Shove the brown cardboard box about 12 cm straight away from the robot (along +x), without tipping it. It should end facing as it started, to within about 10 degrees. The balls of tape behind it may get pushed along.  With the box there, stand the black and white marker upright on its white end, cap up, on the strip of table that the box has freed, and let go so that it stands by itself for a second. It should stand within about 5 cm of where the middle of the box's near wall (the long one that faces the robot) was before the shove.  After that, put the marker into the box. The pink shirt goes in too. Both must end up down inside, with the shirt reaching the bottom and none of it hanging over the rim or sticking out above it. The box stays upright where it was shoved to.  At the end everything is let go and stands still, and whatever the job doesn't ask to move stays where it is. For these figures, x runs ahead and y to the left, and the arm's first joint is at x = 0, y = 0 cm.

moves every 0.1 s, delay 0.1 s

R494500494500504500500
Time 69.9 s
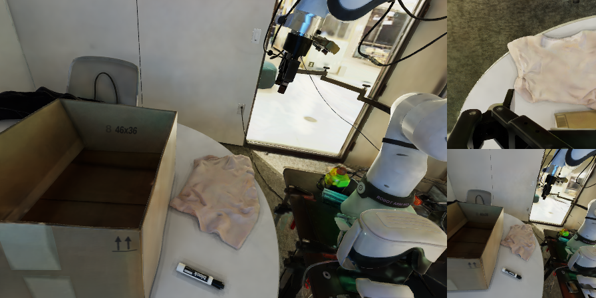C532 R554547427488599505490504401087e664461365

R488500487499507500500
R477500477499513499500
R469500468498517499500
R468499469498517499500
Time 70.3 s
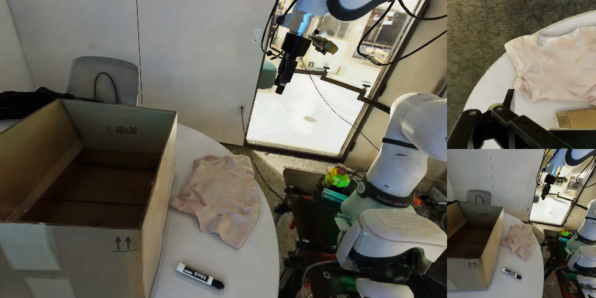C532 R552547423489599505483504401087e663460364

R465499470498518500500
R464498470498520500500
R465498473498519500500
R463498471498520500500
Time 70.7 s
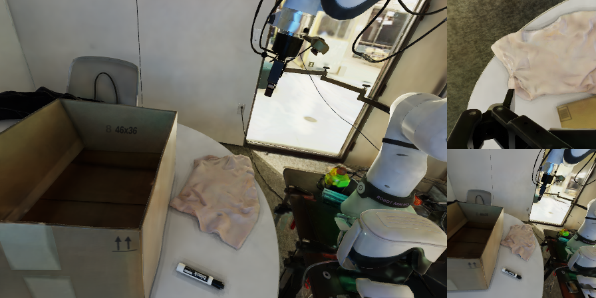C532 R543548413492599506466503406087e657458364

R461498470498520500500
R463498471498519500500
R462499469498519500500
R461500468497520500500
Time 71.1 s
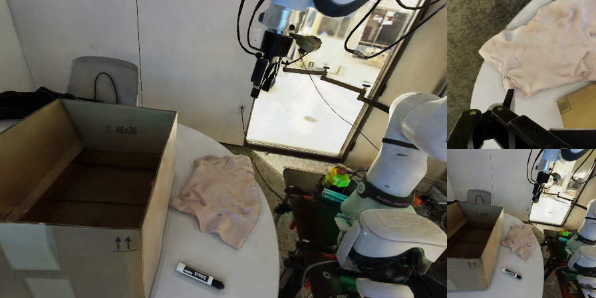C532 R534548404493600506449502414087e650456364

R463501469497519500500
R462502468497519500500
R461503467497520499500
R461503467497520499500
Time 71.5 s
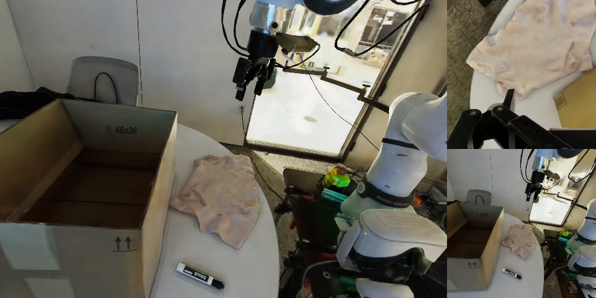C532 R525548395494600506435501424087e642455364

R460504466497520499493
R460506465497519499493
R460506464497519499495
R470504474497514499500
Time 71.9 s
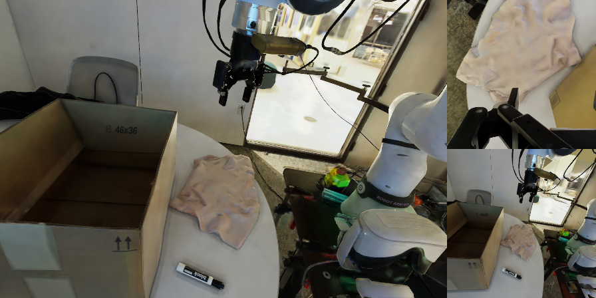C532 R515550385496600506422500438080e633454365

R470505473497514499496
R469506472497516499495
R465507467497518499500
R471505472497514499500
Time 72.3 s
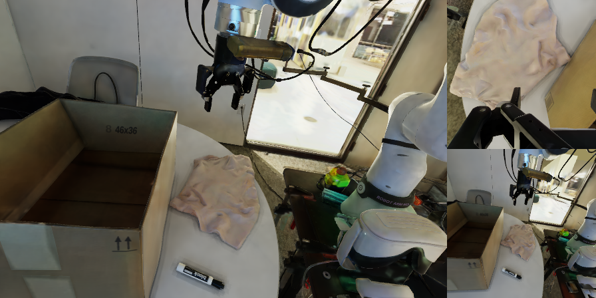C532 R507552377497600505414500450076e624455366

R469507471497514499495
R468508471498515499495
R465509468498516499500
R471507474498513499500
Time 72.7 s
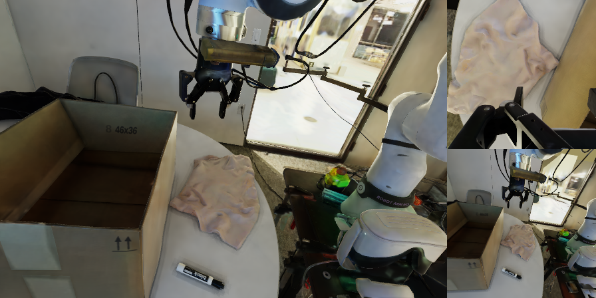C532 R499555368498600503407499462071e616456367

R470508474499513499495
R469509474499514499495
R468508474500514499500
R470508476500512499500
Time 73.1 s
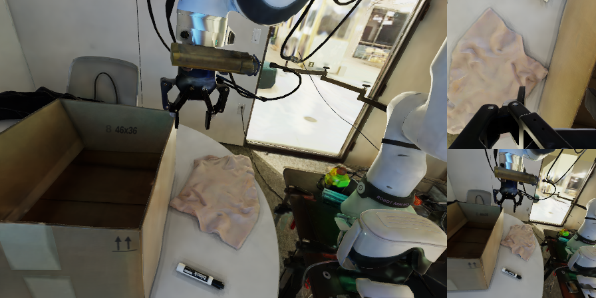C532 R491558359498600501403499475066e607458367

R474507480500511499495
R478505485501510498495
R481503488501508499500
R484501491501507498500
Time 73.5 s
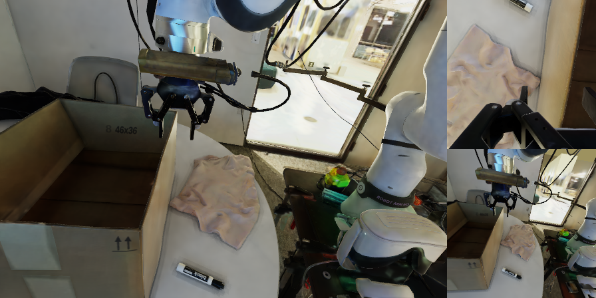C532 R484561353499600499401499485061e600461367

R488500492501506498500
R490499494501505498500
R491499494502505499500
R492499495502504499500
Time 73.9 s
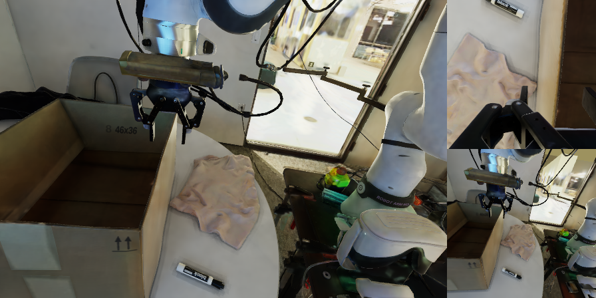C532 R480562350499600499400499490061e596463367

R493500494502504499500
R495499496502503498500
R496499498502502498500
R498498500
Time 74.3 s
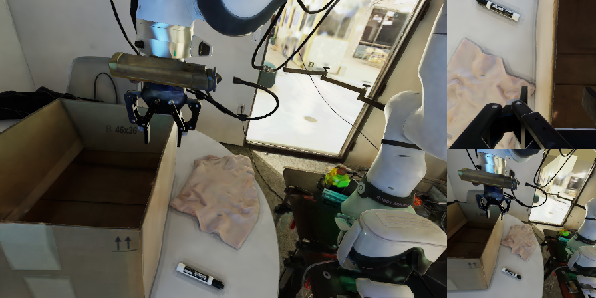C532 R479563348499600499400499493061e594464367

R499497501
R500497502
R500497502
R500497501
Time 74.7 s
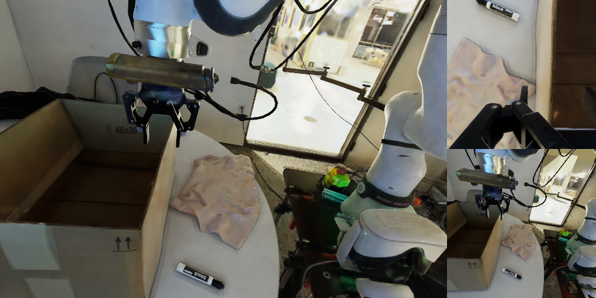C532 R478563348500600499400500494061e593464367

hold
hold
hold
hold
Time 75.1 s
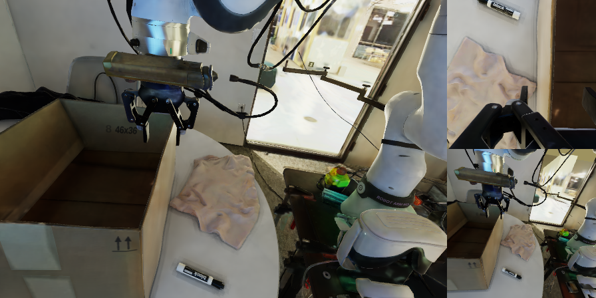C532 R478562348500600500400500494061e593464367

hold
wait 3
R499512500500500500480
R498524500500500500480
R497537500500500501478
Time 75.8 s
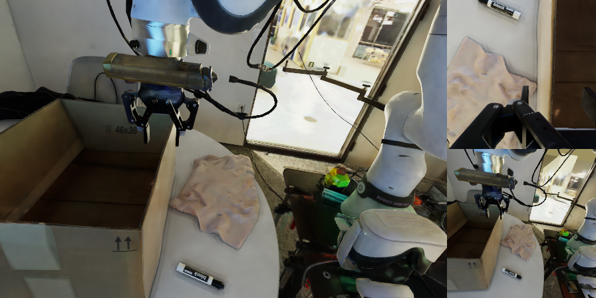C532 R478563348501600501400501494054e592465367

R496546500499500502487
R497546500
R498541501
R499526502500501502463
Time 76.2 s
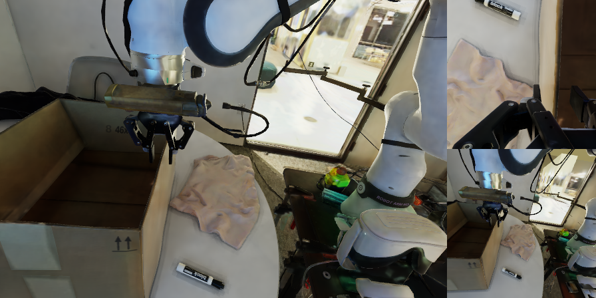C532 R478575348502600500400502494037e588467367

R499513502500501503463
R498504502500501503466
R498500502500500503475
R499500502501500503484
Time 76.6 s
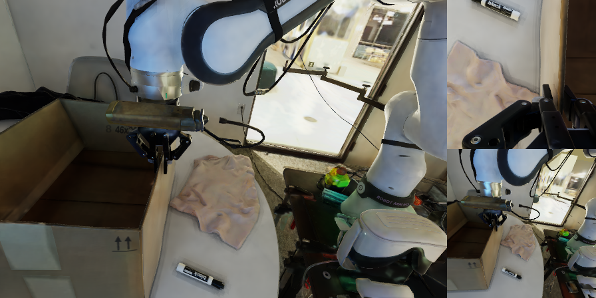C532 R478580348503600500400503494012e586469367

R499500502501500503492
R500500503501500503493
R500500503500500502493
R500500503
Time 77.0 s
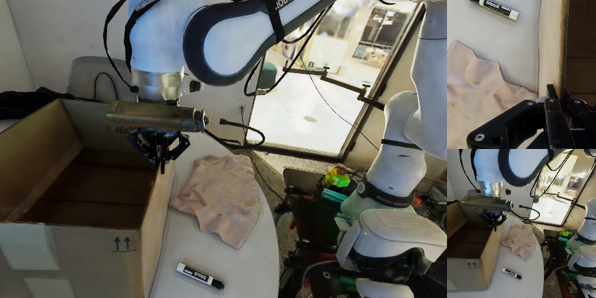C532 R477580347501600500400501494007e586469367

R500500503
R500500503
R500500503
R494500503
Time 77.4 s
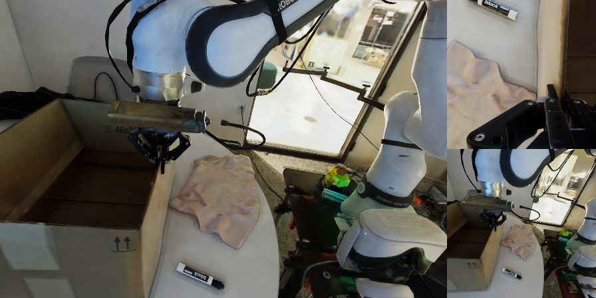C532 R477580347500600500400500494007e587468367

R488500504
R473500504
R459500504
R461500501
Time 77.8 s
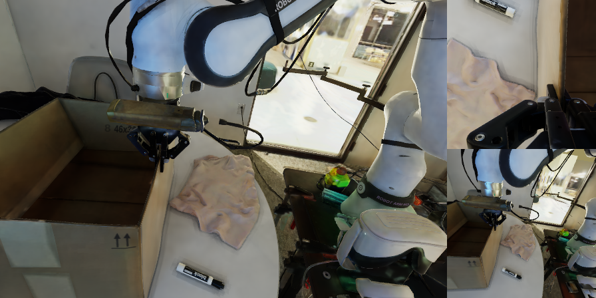C532 R476580349499600500400500495007e585469367

R454500500
R452500499
R456500498
R457500497
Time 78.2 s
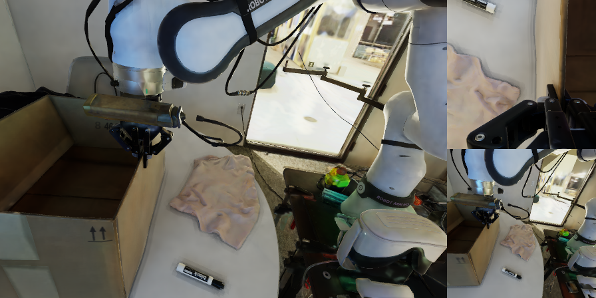C532 R465580351498600500400498496007e579474368

R461500497500498498493
R464500497500498498493
R468500496500498498493
R473500496499498497493
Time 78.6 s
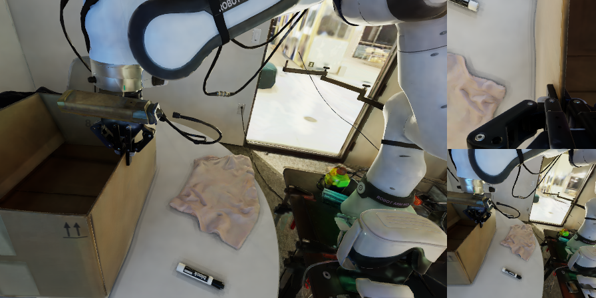C532 R456580352498600501400498497007e572480367

R480500496499498497493
R483500496499497497493
R485500496499497497493
R485500496499497498493
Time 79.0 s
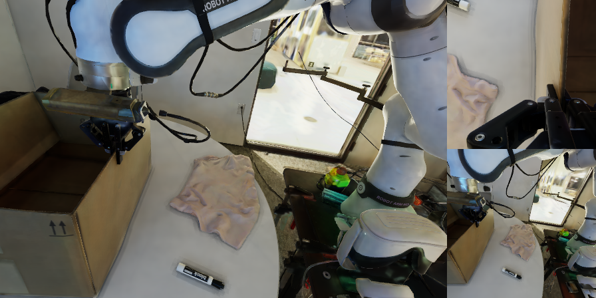C532 R451580352498600501400498497007e569485367

R484500496499498498493
R484500497499498498493
R487500496499498498493
R490500496499498497493
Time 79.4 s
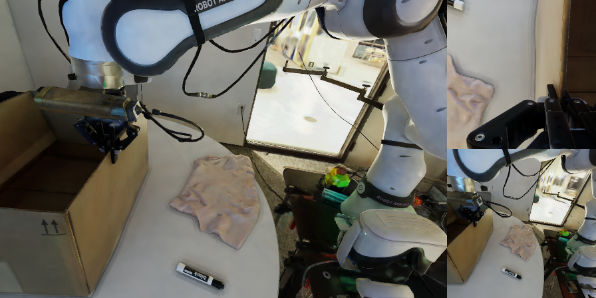C532 R448580352498600501400498497007e567487367

R493500496499497497493
R495500496499497497493
R496500496499497498493
R497500496499498498493
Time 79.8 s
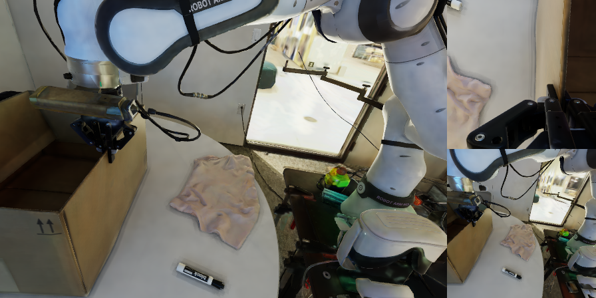C532 R447580352498600501400498497007e565489367

R497500496
R497500496
R496500496
R497500496
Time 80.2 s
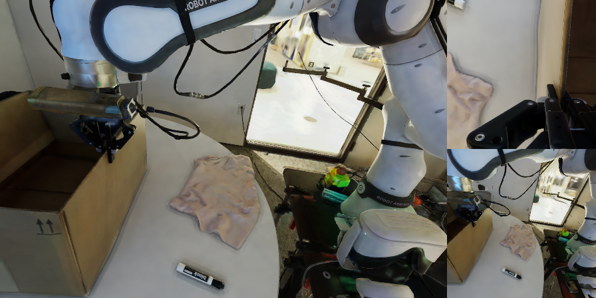C532 R447580352500600501400500495007e564491366

R498500497
R500500498
R501500498
R501500498
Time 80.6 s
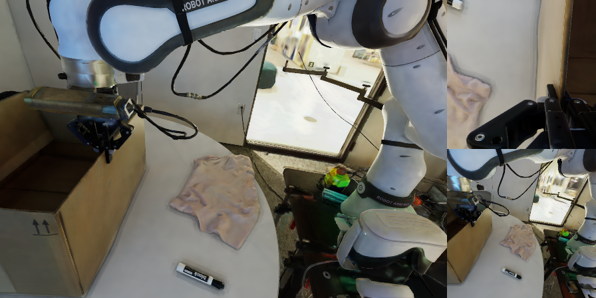C532 R446580352500600501400500495007e564491366

R501500498
R501500498499500500532
R501500498499500500532
R501500498499500500531
R501499500500500500523
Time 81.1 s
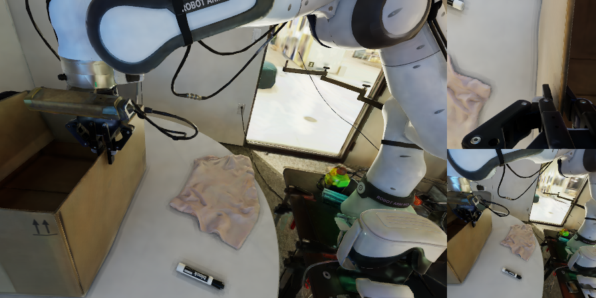C532 R446580351500600500400500494021e564492366

R500498501500500500514
R500498501500501500506
R500498501
R501498501
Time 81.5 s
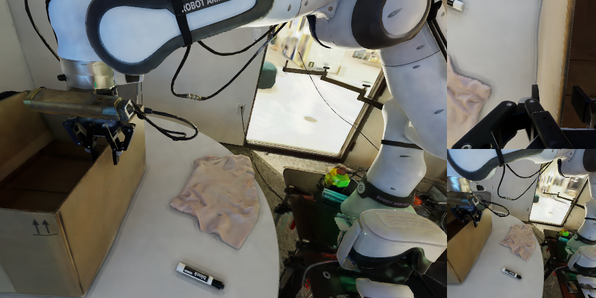C532 R446580351500600500400500494039e564492366

R501499501
R501499501
R501499501
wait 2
R502486501
R502473501
R507453499501498500500
R513437496501496500500
R526444490502490500508
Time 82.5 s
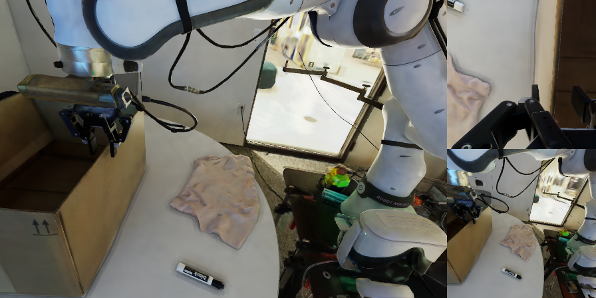C532 R445573351499600500400499495039e565490366

R538457484502485500508
R543475482503483500506
R552492482503481499506
R554501483504480500506
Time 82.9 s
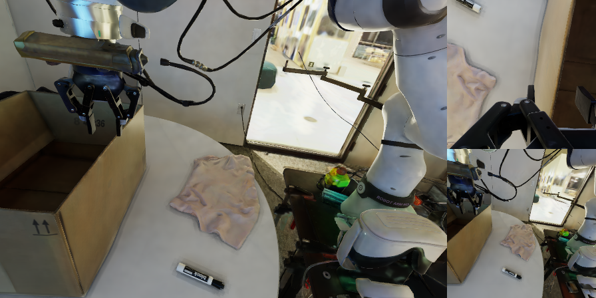C532 R452559346498600500401498483048e571482365

R549504486504481501505
R550509486504480503500
R550511486504479503500
R545512489504481503500
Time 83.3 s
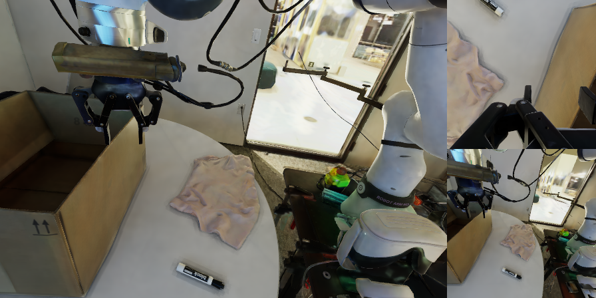C532 R463560340498600501406499466054e580473364

R545516490505480504507
R544520489505479504507
R540521491505480504505
R538525491506480504500
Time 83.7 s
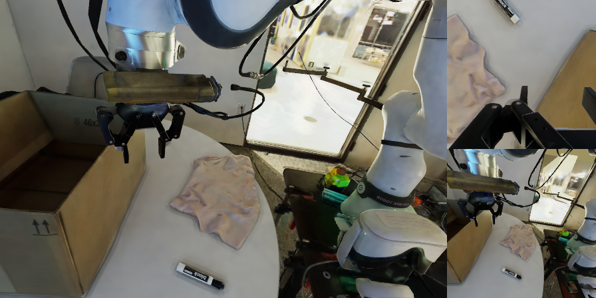C532 R474565335497600502413498450061e588467363

R536528491506480505500
R534529491506480505500
R533532491505480505500
R532534491505479505500
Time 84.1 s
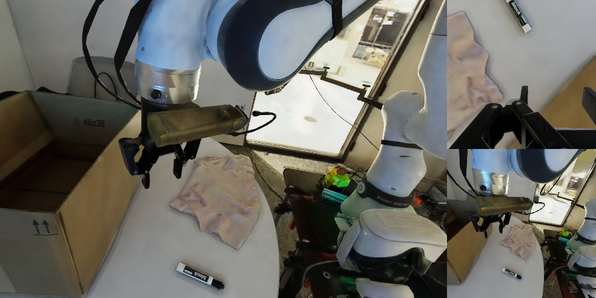C532 R483574330494600504423498436060e593465362

R531535490505479505500
R523524494504484504500
R523524494504484504500
R522526493504483504500
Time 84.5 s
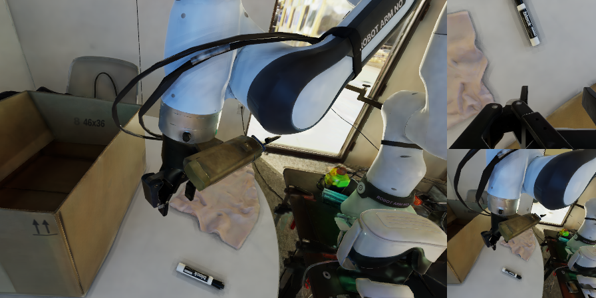C532 R491585326492600504434498425060e594464361

R524531491504482505500
R520524492504485504500
R519528491503486503500
R518532490503485503500
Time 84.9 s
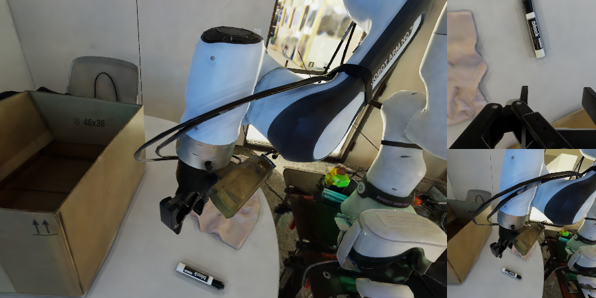C532 R497593324489599506443499418060e594464360

R518539489503484504500
R514532491502487503500
R513535491501489503500
R511536492501490503500
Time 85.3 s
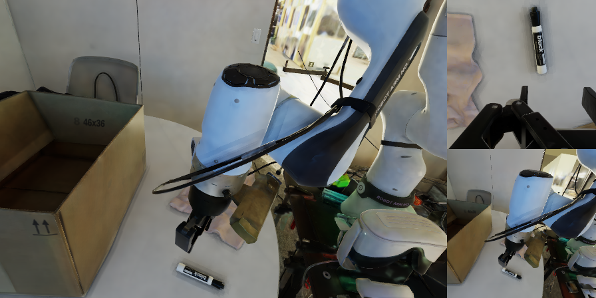C532 R502602321488599506453500412060e592466359

R511538493502491503500
R510535493501492502500
R509531492501493502500
R506525493501494503500
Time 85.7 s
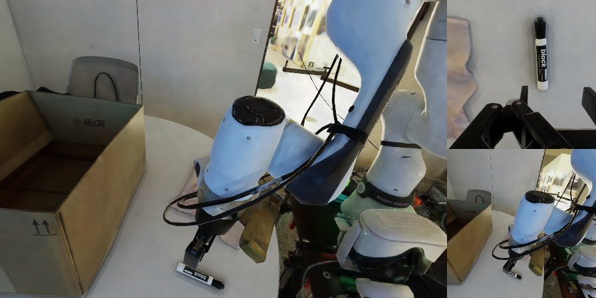C532 R505612320487599506459500409060e587469358

R505521494501495503500
R505518494500495503500
R505515495500496502500
R504513495500496502500
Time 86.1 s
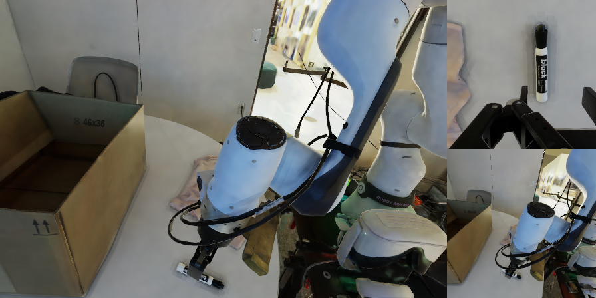C532 R507618319486599507462501408060e584471356

R504512496500496502500
R504511495500496502500
R504512495500496502500
R503509495500496502500
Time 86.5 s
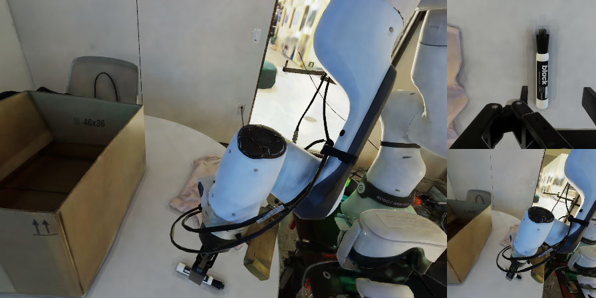C532 R507621318486599506463501407060e582472355

R502507496500497502500
R501504496500497502500
R501502497500497502500
R500502496500497502500
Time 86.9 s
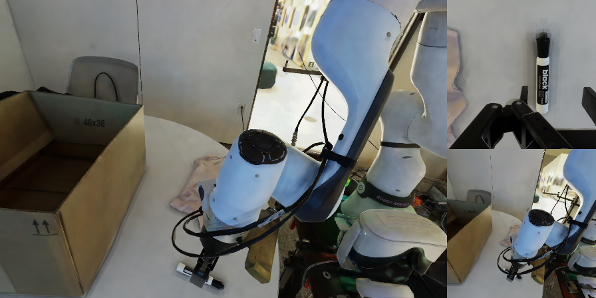C532 R508623318486599507464501407060e581473355

R500502496500497502500
R501502497
R502502498
hold
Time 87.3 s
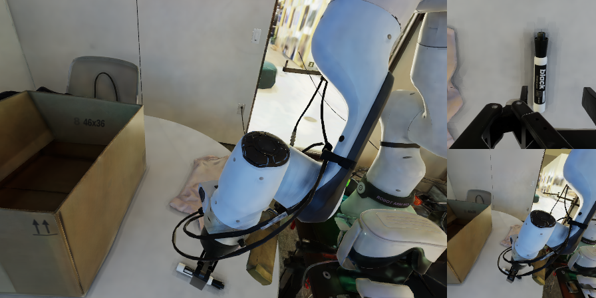C532 R508623317484599506466500406060e581473354

hold
hold
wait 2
R503511504
R505520507
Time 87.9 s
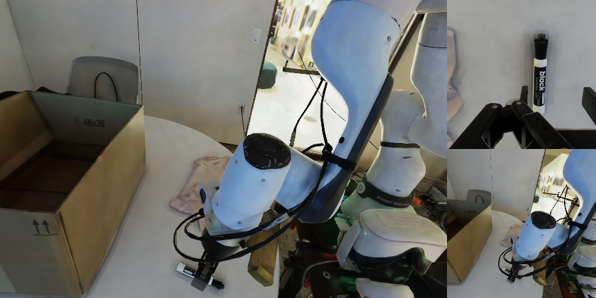C532 R508624317484599506466500406060e581474354

R506524507
R505526505
R503524502
R500520501
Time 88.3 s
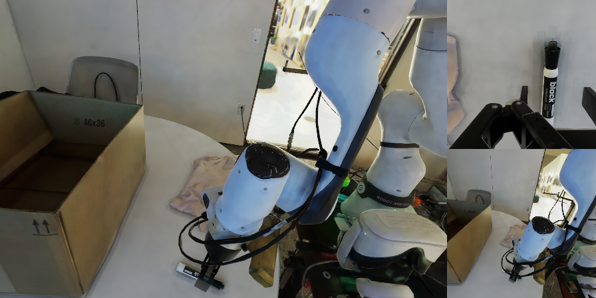C532 R510630320484599506466500406060e579476353

R498517500
R496512499
R495511499500501501494
R494510498500501501494
